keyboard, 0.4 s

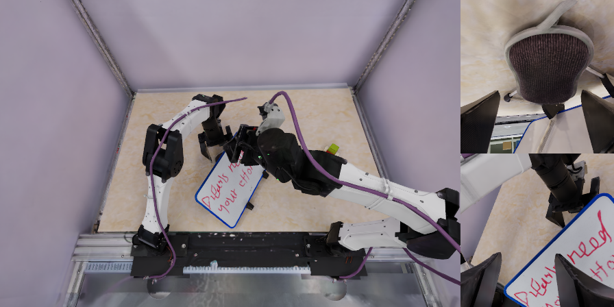R -6 538 330, -54 36 76, 79 52 31, 55. L -71 806 448, 18 97 -18, 96 -13 24, 87. Camera 861, -4 87 49, 100 4 0

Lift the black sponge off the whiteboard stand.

L> d2 f1 s2
